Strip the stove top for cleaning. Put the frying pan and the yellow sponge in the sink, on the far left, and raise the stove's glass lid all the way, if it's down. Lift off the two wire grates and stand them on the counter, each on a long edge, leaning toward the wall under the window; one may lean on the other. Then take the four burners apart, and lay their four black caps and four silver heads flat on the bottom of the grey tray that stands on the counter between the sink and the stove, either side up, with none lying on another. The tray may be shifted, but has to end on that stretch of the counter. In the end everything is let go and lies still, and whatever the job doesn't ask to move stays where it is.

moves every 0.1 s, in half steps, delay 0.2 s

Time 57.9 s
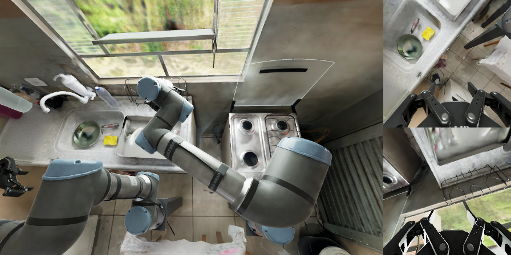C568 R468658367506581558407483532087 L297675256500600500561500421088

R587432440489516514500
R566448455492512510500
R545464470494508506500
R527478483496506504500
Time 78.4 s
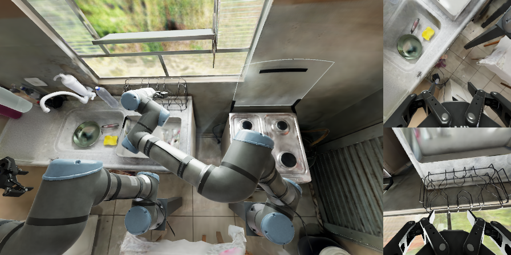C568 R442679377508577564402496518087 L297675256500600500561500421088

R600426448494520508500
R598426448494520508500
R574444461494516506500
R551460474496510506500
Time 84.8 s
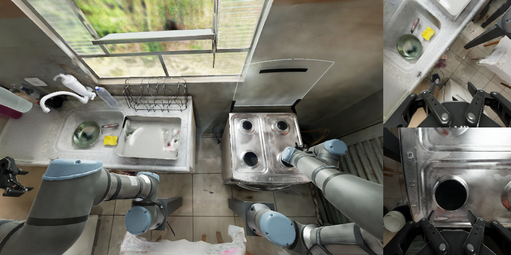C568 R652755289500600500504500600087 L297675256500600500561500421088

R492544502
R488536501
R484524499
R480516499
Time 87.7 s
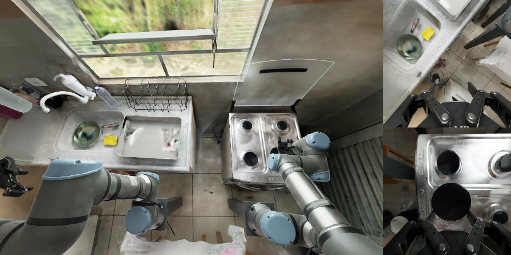C568 R619734292500600500504500600087 L297675256500600500561500421088

R444462504
R470478503
R486488501
R494492502
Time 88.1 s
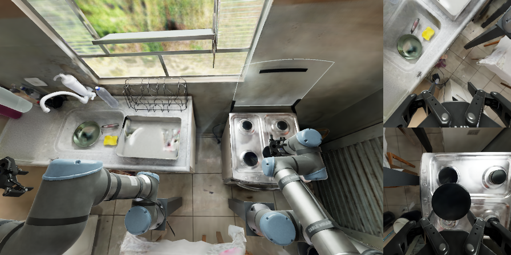C568 R608727293500600500505500600086 L297675256500600500561500421088

R498494502
R500496502
hold
hold
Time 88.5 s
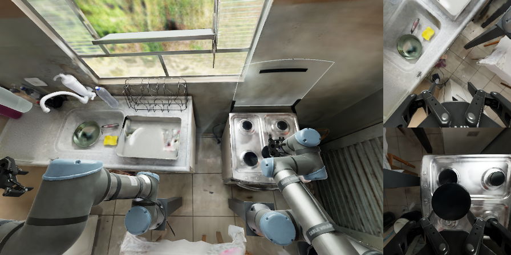C568 R606726293500600500505500600086 L297675256500600500561500421088

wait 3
R494498510
R472490541
R434480585
R384468637
R326460682500502500490
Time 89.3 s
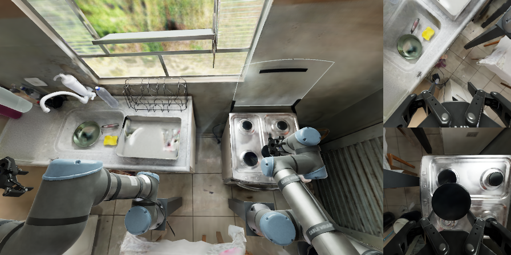C568 R605725295500600500505500600086 L297675256500600500561500421088

R347468653
R296466671
R340478623
R277478644
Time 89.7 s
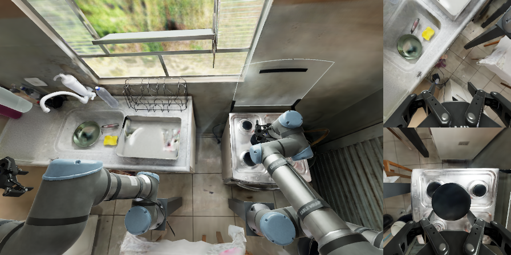C568 R590721313500600500505500600086 L297675256500600500561500421088

R323486606
R250486623498502500490
R302492589
R226494594
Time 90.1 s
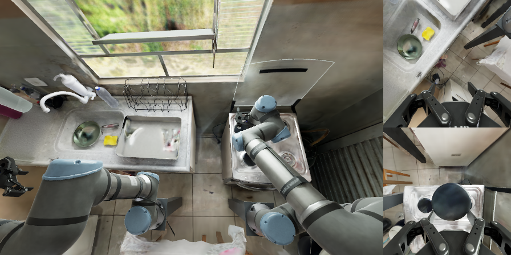C568 R567718330500600500505500600086 L297675256500600500561500421088

R283498566
R211504561
R274506540
R211514527500502500490
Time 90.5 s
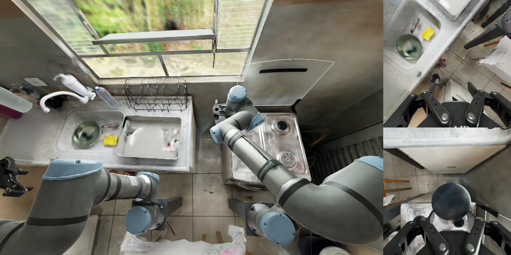C568 R539717341500600500506500600086 L297675256500600500561500421088

R277512514
R226520498
R292518491
R255524473
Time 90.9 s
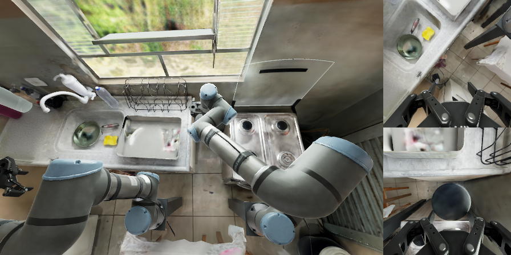C568 R508718346500600500507500600086 L297675256500600500561500421088

R246528457
R296524461
R310524454
R356520460
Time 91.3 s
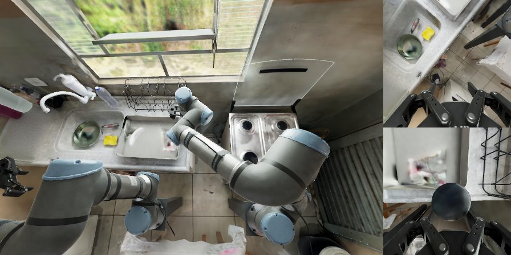C568 R479720344500600500507500600086 L297675256500600500561500421088

R399516470
R437510479
R467508487
R482504491
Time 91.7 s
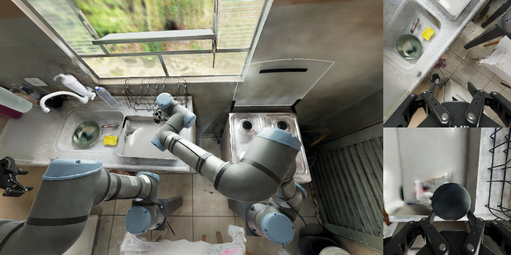C568 R461722339500600500507500600086 L297675256500600500561500421088

R492504494
R496504496
R498502498
hold
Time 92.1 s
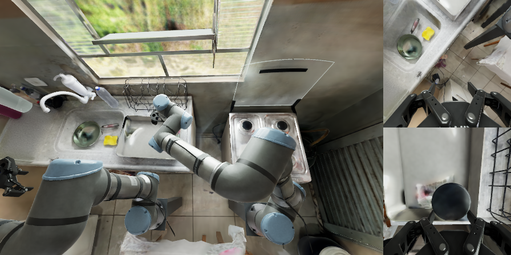C568 R458723338500600500507500600086 L297675256500600500561500421088

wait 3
R500512500
R500524500
R500532500
R502540500
R502544500
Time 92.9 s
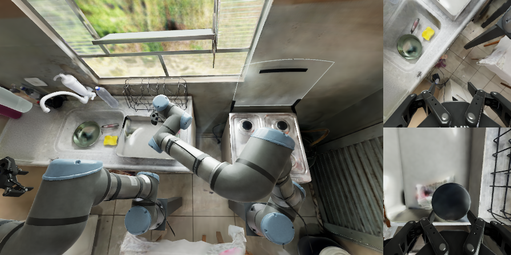C568 R457724338500600500507500600086 L297675256500600500561500421088

R502544500
R502546500
R502548500
R500546500
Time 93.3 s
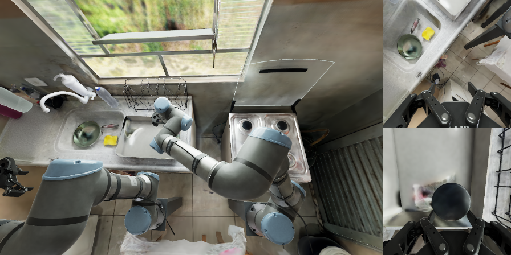C568 R457729338500600500507500600086 L297675256500600500561500421088

R500546500
R500546500
R500546500
R502546500
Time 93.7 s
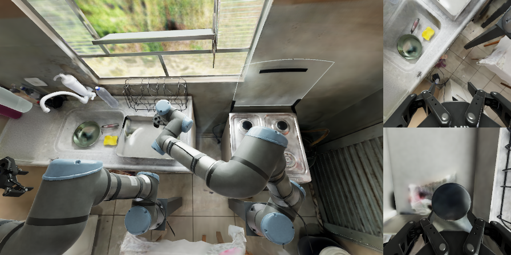C568 R457734338500600500507500600086 L297675256500600500561500421088

R502548500
R502544500
R502532500500502500514
R502522500
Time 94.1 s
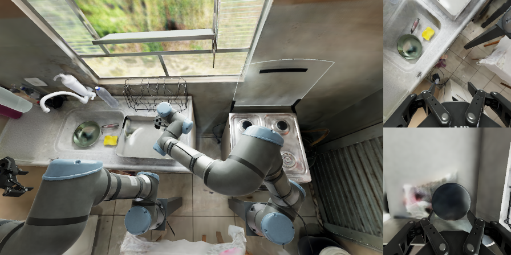C568 R457740338500600500507500600086 L297675256500600500561500421088

R502512500
R500506500
hold
hold
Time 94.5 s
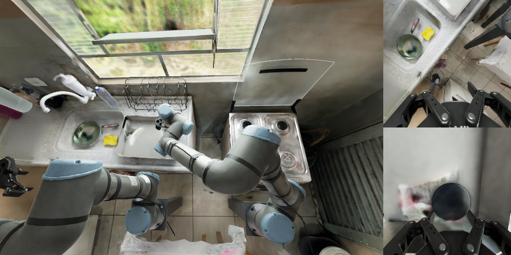C568 R457743338500600500508500600087 L297675256500600500561500421088

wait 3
R502482500
R502462500
R504428500
R504396500
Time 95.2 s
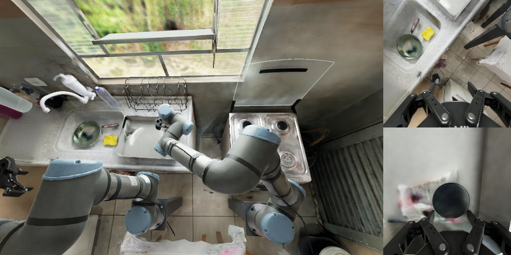C568 R457743338500600500508500600087 L297675256500600500561500421088

R522382495
R540378490
R555394486
R563414485
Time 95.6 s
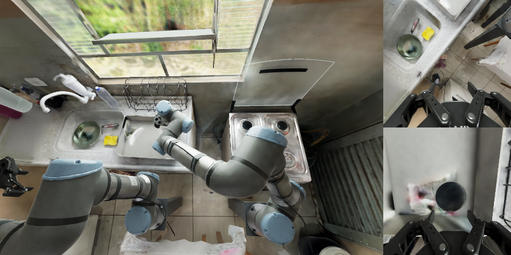C568 R458733338501600500508500600087 L297675256500600500561500421088

R551440488
R534462492
R520478495
R510486498
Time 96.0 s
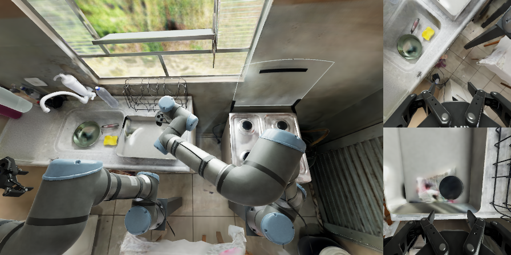C568 R465723336500600500508500600087 L297675256500600500561500421088

R506490498
R502494500
hold
hold
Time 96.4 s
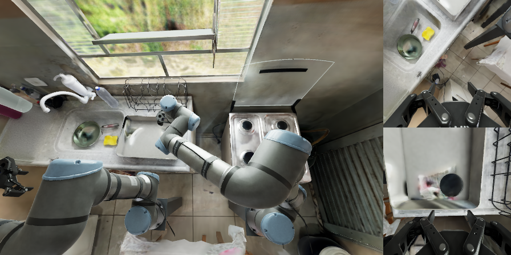C568 R467721336500600500508500600087 L297675256500600500561500421088

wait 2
R510504506
R541510524
R592520548
R655532573
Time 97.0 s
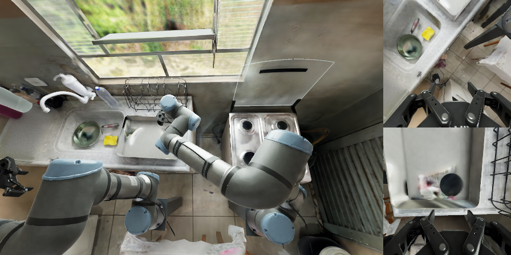C568 R467720336500600500508500600087 L297675256500600500561500421088

R722542594500498500500
R691534577
R741542579
R793550573
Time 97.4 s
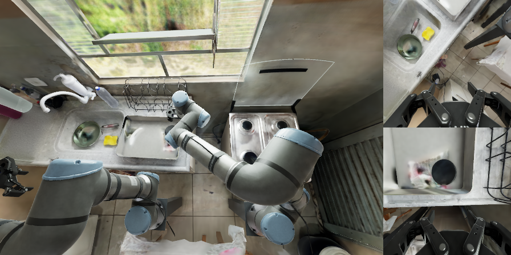C568 R483724344500600500508500600087 L297675256500600500561500421088

R744542555
R800552543
R725538524
R784548509502498500500
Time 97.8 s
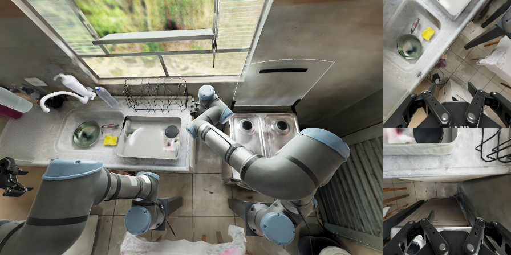C568 R514729353500600499507500600087 L297675256500600500561500421088

R718536500
R781546476
R717536474
R777546444
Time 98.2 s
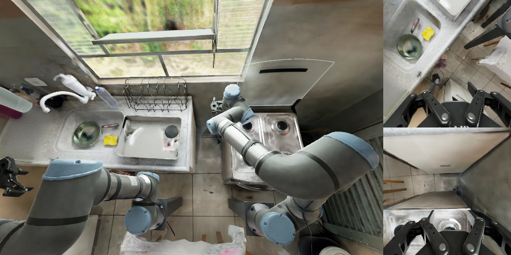C568 R544734355500600500506500600087 L297675256500600500561500421088

R712536449
R764544414500498500500
R701534427
R745542387
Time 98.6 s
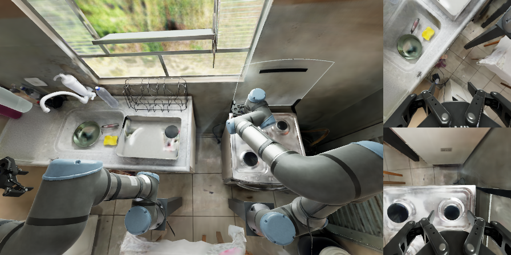C568 R574739350500600500506500600087 L297675256500600500561500421088

R684532408
R718538368
R734542330
R689534354
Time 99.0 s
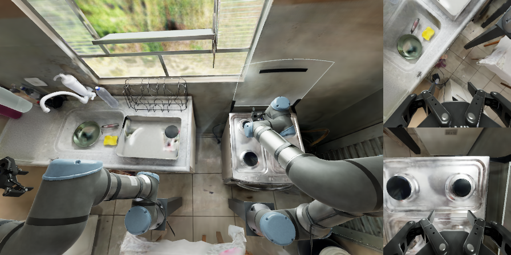C568 R601744339500600500505500600087 L297675256500600500561500421088

R692536326
R676536314500498500500
R633528350
R623526341
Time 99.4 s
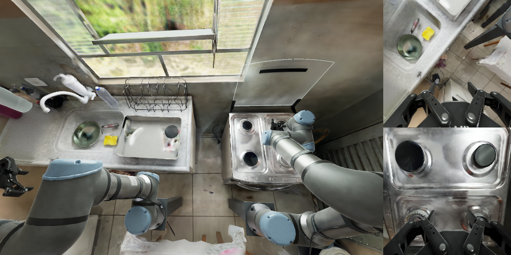C568 R626748321500600500505500600087 L297675256500600500561500421088

R603524348
R588522358
R567518385
R541512422
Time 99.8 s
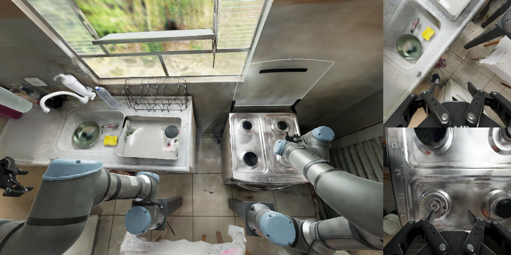C568 R642751302500600500504500600087 L297675256500600500561500421088

R524506453
R511504474
R505502488
R502500494
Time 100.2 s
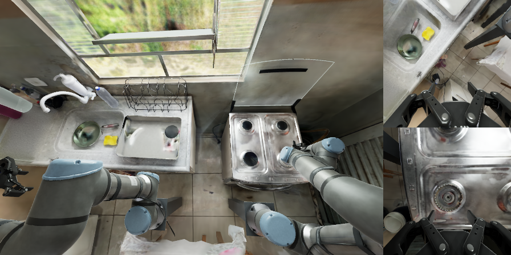C568 R649753291500600500504500600087 L297675256500600500561500421088

hold
hold
hold
hold
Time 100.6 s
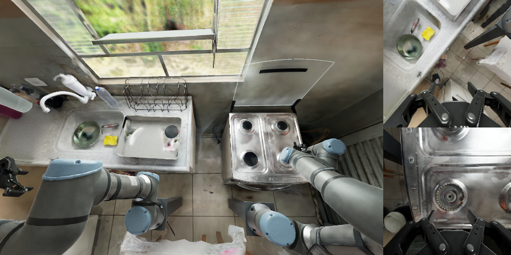C568 R649753289500600500504500600087 L297675256500600500561500421088

hold
R498512500
R498524500
R498532500
R496540500
R496546500
R496544500
R494542500
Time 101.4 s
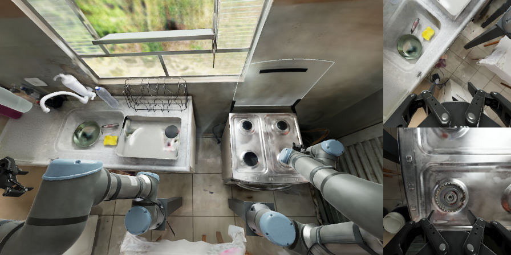C568 R649756289500600500504500600087 L297675256500600500561500421088

R490540500
R486530499
R484522499
R482514499
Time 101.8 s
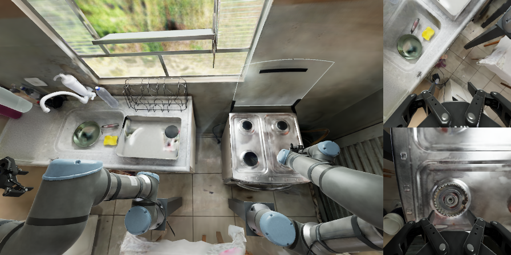C568 R648761290500600500504500600087 L297675256500600500561500421088

R480508499
R484506499
R488504499
R494502500500500500460
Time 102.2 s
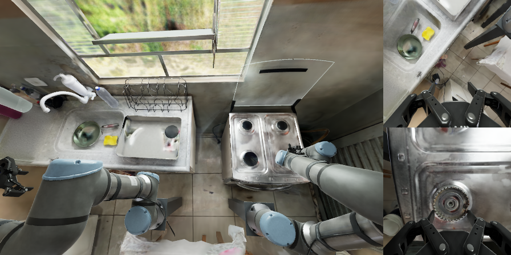C568 R647763290500600500504500600087 L297675256500600500561500421088

R496502500500500500460
R498500500500500500460
hold
R498500500498500500460
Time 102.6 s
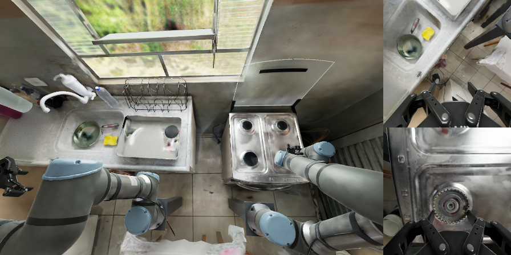C568 R646763289500600500504500600086 L297675256500600500561500421088

R500500500498500500460
R500502500498500500460
hold
hold
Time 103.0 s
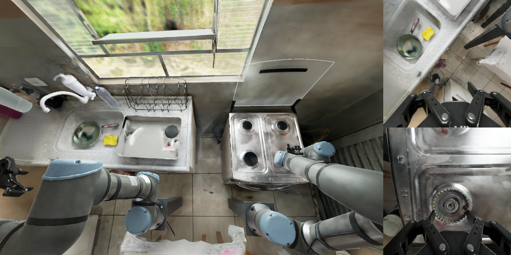C568 R645763290500600500504500600084 L297675256500600500561500421088

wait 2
R500474498
R498448498
R470416497
R440390499
R404384496
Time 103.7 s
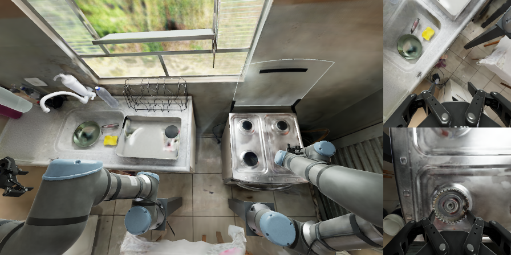C568 R645761289500600499504500600084 L297675256500600500561500421088

R376384493
R358390492
R348392489
R382420491
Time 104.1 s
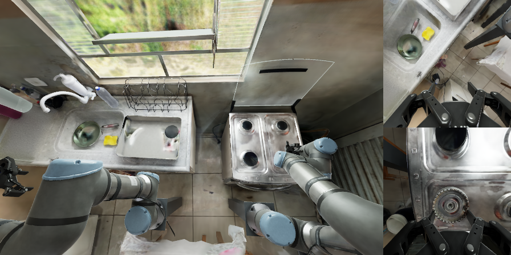C568 R635747289500600500504500600084 L297675256500600500561500421088

R380422491
R378420491
R382424493
R386426493
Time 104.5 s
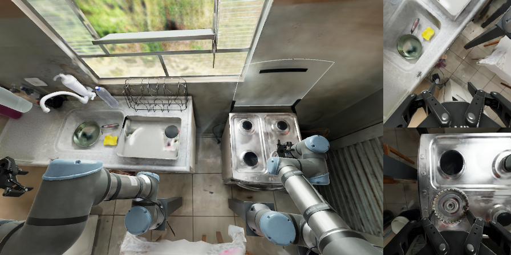C568 R619736289500600500504500600084 L297675256500600500561500421088

R418446492
R446464494
R470480497
R486490499
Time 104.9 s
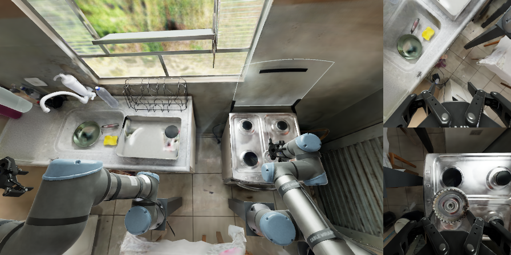C568 R606728288500600500504500600084 L297675256500600500561500421088

R494494500
hold
hold
hold
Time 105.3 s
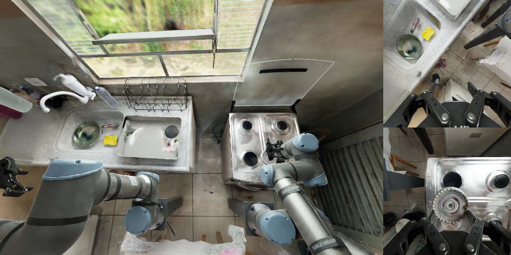C568 R603726288500600500504500600084 L297675256500600500561500421088

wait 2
R494500510
R470492537500502500490
R431480577
R377468621
R313460656
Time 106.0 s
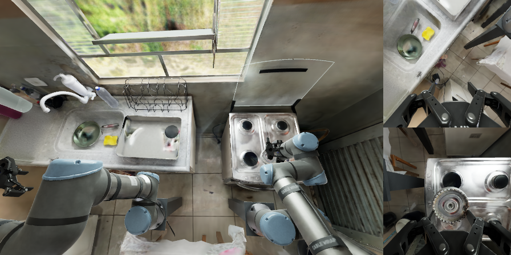C568 R602725289500600500505500600084 L297675256500600500561500421088

R338468629
R284466641
R226466640500502500490
R267474610
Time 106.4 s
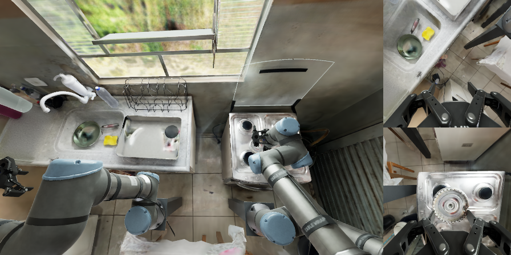C568 R585721305500600500505500600084 L297675256500600500561500421088

R205476605
R275486570
R209488559
R274494536
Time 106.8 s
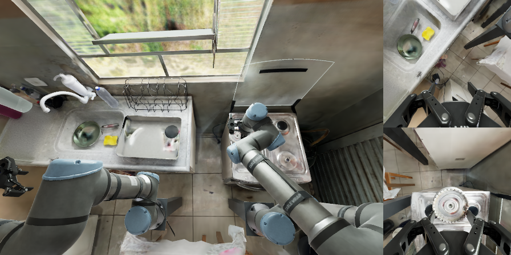C568 R555717320500600500506500600084 L297675256500600500561500421088

R207498519500502500490
R272500506
R210504483
R279506480
